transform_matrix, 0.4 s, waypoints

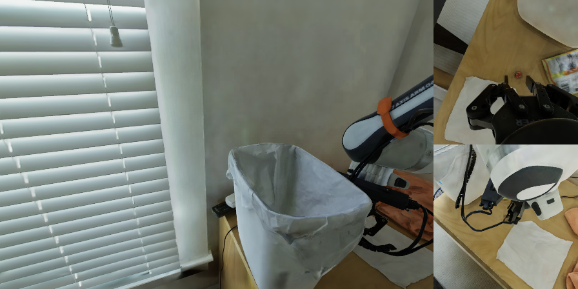R 521 -32 59, -16 28 -95, 91 41 -3, 46. Camera 256 429 506, 88 -27 -39, -29 -96 -1
matrix: -0.382 0.911 -0.155 0.521 0.867 0.411 0.281 -0.032 0.320 -0.027 -0.947 0.059; gripper: 0.046

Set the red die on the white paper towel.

matrix: -0.564 0.790 -0.242 0.528 0.728 0.614 0.307 -0.019 0.390 -0.003 -0.921 0.026
